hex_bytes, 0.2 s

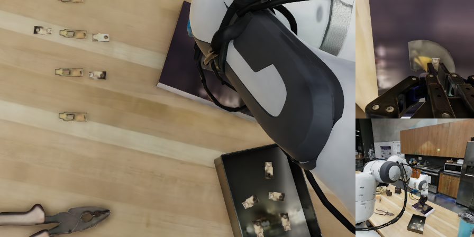R 268 660 320, 1 100 2, 26 -2 97, 11. Camera 695, 25 92 29, 96 -26 0

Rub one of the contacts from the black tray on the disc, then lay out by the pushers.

84780D8038008097FEFFF
